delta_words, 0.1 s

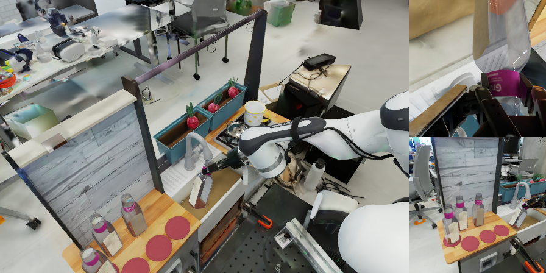R 11 847 650, -79 62 5, -48 -57 -67, 39. Camera 919, 0 71 71, 100 0 0

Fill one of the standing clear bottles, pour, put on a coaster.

R right 0 tipaway 0 close 39
